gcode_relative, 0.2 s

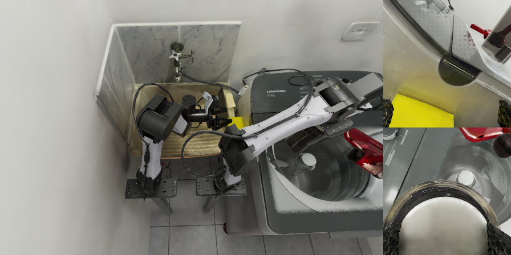R 128 -452 522, 26 -49 -83, -93 -35 -9, 71. L 276 -182 321, 4 -100 -7, -90 -6 43, 90. Camera -184 -5 1088, 47 -3 -88, -3 -100 1

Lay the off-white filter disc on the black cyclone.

T1 G91 G1 X0.0 Y-0.5 Z-0.2 A-0.1 B-0.1 C0.0 S51.6
T2 G91 G1 X0.0 Y0.0 Z0.0 A0.0 B0.0 C0.0 S90.1
